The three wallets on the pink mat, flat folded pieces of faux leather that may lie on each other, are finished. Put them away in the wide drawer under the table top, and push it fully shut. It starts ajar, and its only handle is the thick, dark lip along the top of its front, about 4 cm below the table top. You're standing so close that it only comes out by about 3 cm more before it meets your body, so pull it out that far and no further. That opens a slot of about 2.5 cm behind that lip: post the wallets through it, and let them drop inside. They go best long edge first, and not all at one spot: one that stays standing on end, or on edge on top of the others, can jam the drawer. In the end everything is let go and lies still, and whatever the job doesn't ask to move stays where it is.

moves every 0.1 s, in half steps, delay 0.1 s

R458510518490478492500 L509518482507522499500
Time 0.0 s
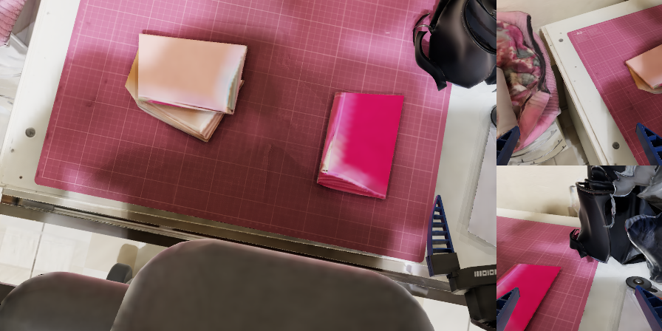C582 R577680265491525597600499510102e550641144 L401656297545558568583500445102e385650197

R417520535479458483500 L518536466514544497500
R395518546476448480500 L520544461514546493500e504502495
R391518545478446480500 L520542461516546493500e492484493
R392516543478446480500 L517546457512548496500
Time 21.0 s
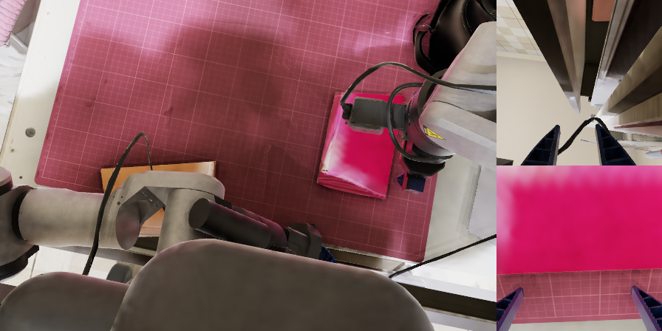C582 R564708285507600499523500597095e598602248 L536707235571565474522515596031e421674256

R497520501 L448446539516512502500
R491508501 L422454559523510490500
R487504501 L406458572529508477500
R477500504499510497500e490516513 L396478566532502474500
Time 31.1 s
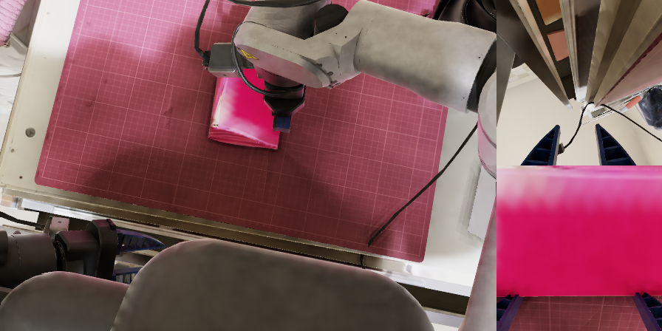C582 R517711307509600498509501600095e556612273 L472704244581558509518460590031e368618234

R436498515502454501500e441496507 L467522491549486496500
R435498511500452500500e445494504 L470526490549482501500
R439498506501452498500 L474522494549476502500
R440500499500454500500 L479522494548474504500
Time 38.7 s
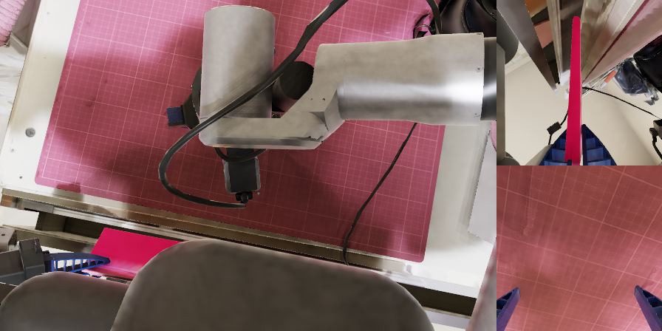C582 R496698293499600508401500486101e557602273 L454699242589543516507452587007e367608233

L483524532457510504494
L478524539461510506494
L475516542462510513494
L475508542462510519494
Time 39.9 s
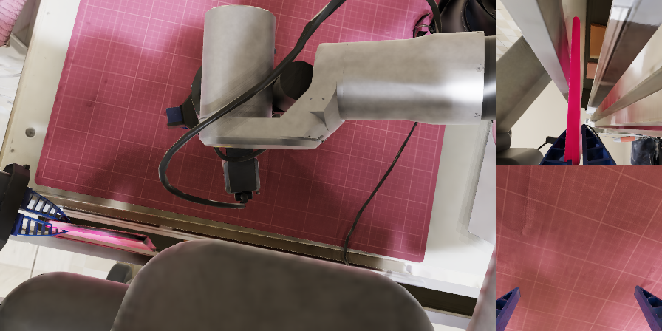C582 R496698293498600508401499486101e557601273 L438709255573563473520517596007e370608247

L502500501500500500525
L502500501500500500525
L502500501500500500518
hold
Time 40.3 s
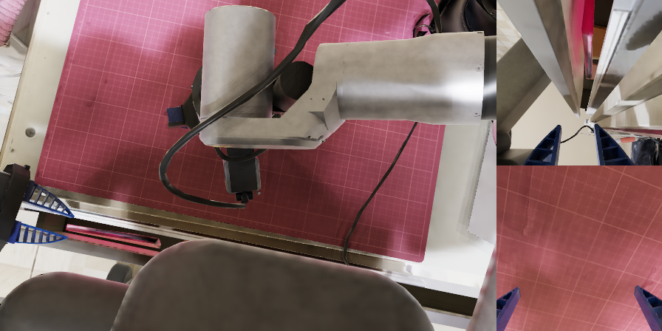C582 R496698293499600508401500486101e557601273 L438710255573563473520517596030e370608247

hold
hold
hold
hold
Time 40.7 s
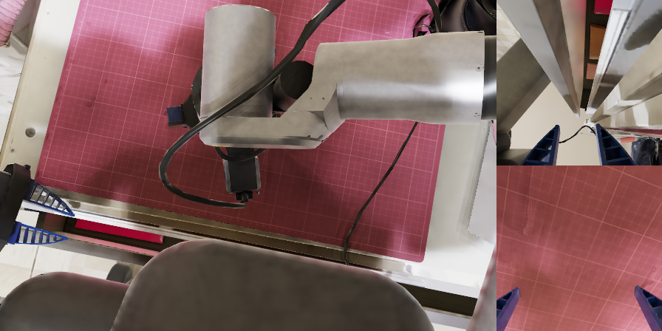C582 R496698293499600508401500486101e556601273 L438710255573563473520517596031e370609247

hold
hold
hold
L493514491516496493469
L484526481532492489469
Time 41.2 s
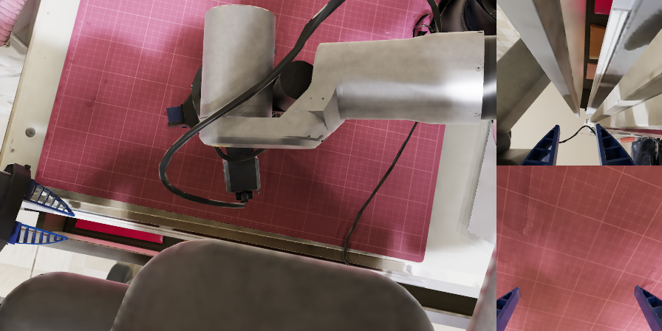C582 R496698293499600508401500486101e556601273 L438710255574563476520514597024e370608246

L476530469533490494484
L478526469533490498500
L480522470532492500500
L480518468531492504500
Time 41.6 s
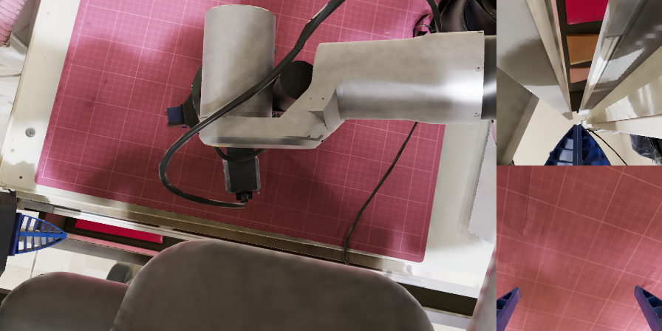C582 R496698293499600508401500486101e556601273 L434716251577563497516485598000e369608241

L484518470534492507500
L485518468534492507500
L488518471536490512500
L489520474539488516500
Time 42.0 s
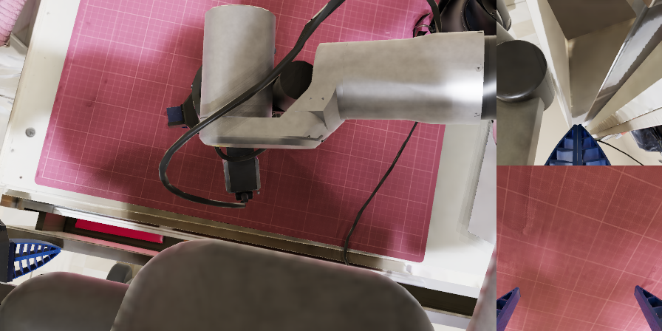C582 R496698293499600508401500486101e556601273 L431719246574565519513458590000e368610231

L494522483539488520500e506522377
L494526493541486527500e522526354
L498512516524490516500
L503502529503494503500
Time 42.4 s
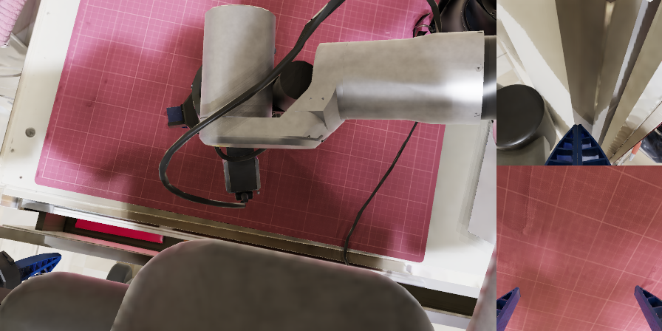C582 R496698293499600508401500486101e556601273 L430724244562566543516436576000e369614210

L507498546
L509498553
L510494560
L511494554
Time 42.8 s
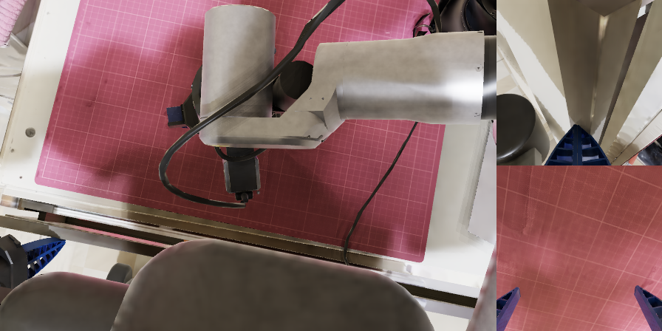C582 R496698293499600508401500486101e556601273 L432725251560567543516437576000e369616210

L508496538
L506496528
L503496520
L503496519
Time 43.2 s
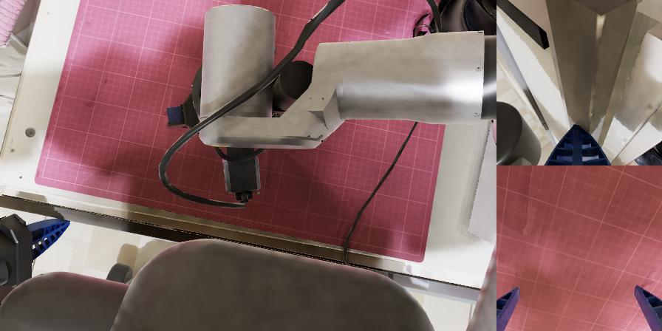C582 R496698293499600508401500486101e556601273 L433725257560567544516437576000e368617213

L501496513
L501496509
L497496486
L493496465
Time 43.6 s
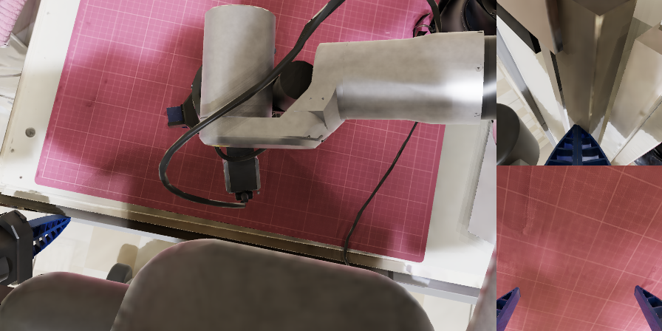C582 R496698293499600508401500486101e556601273 L433724258560567544516436575000e368616213

L474480446500500500540
L459460442500500500540
L457454450499500502540
L463452459497500501538e507434505
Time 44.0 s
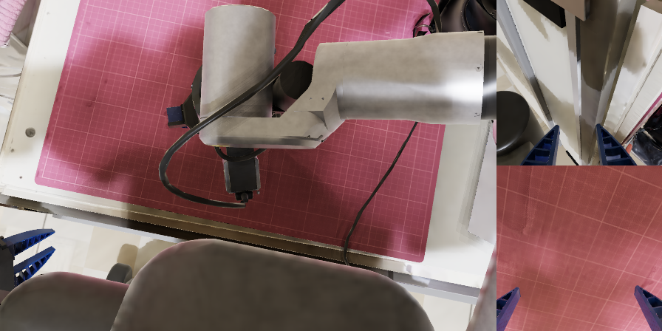C582 R496698293499600508401500486101e556601273 L428718249561565545515435574039e369609212

L479472478497500501525e504462500
L492494493499500502510
hold
hold
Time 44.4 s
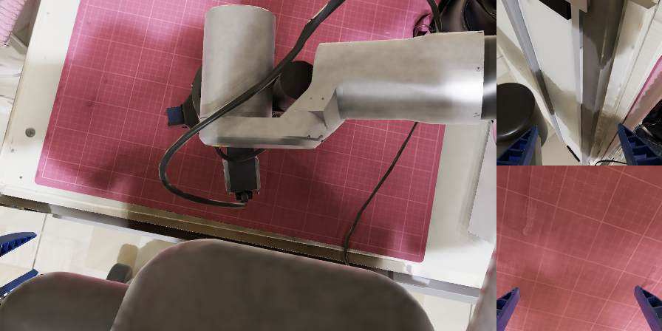C582 R496698293499600508401500486101e556601273 L425713245561566544515436575070e369602212

hold
hold
hold
hold
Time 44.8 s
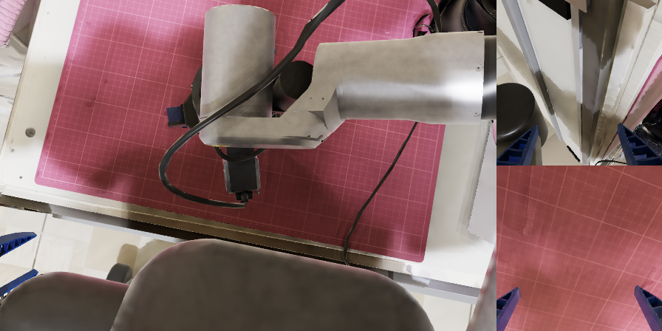C582 R496698293499600508401500486101e556601273 L425713245560566544515436575070e369602212

hold
hold
hold
hold
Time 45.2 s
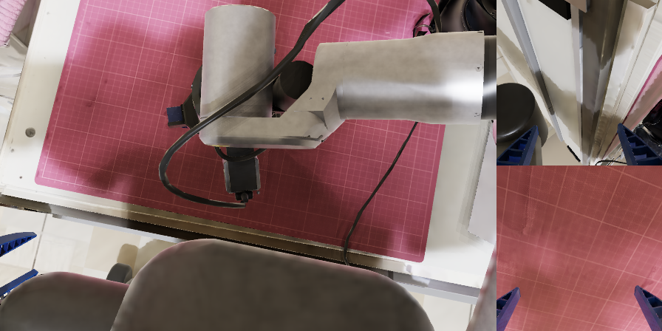C582 R496698293499600508401500486101e556601273 L425713245560566544515436575070e369602212

hold
hold
hold
hold
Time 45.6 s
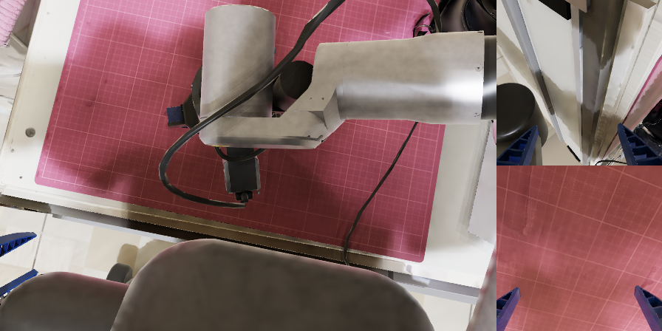C582 R496698293499600508401500486101e556601273 L425713245560566544515436575070e369602212

done
